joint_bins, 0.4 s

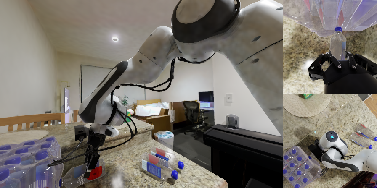R joints 0 23 15 -117 23 145 96, 601 198 39, 3 34 -94, 99 -16 -2, 53. Camera 113 328 363, 72 -70 2, -70 -72 -2

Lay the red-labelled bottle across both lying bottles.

124 104 126 129 126 102 133 104
